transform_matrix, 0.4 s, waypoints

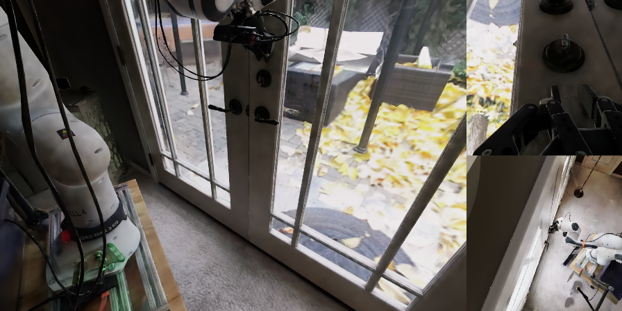R 603 159 370, 52 19 -83, -33 94 1, 31. Camera 100 -509 564, 40 71 -58, 86 -51 -3
matrix: -0.784 -0.331 0.525 0.603 -0.271 0.944 0.190 0.159 -0.558 0.007 -0.830 0.370; gripper: 0.031

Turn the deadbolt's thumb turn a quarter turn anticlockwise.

matrix: -0.782 -0.333 0.526 0.579 -0.276 0.943 0.186 0.151 -0.558 0.000 -0.830 0.332
